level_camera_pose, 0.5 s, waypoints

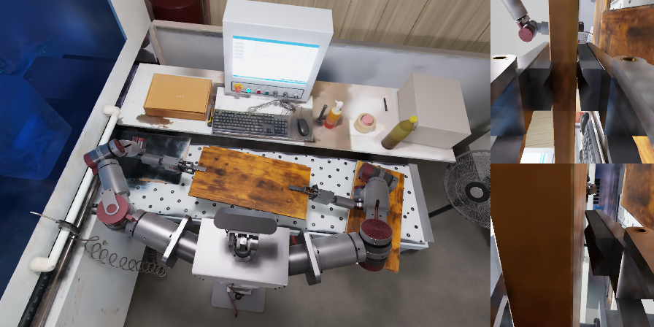R 244 1159 471, -97 -12 21, -11 99 3, 18. L -184 1146 558, 98 2 -21, -2 100 1, 13. Camera 1379, 2 89 46, 100 -2 0
R561790368403488521489599503018 L454787389598502479498600501013

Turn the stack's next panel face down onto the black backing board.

R561790368403488521488599503000 L454786390598501479499600500025
